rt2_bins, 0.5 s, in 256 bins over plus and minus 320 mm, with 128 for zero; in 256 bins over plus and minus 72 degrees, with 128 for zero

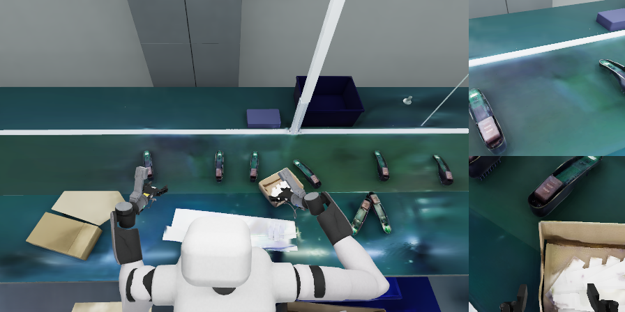R 443 -245 80, 52 41 -75, 56 -83 -6, 69. L 466 316 130, 77 -23 -60, -29 -96 0, 70. Camera -120 -10 1258, 55 -2 -83, -2 -100 2

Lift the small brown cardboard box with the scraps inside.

0 130 135 122 128 128 128 98 128 128 128 128 128 128 0
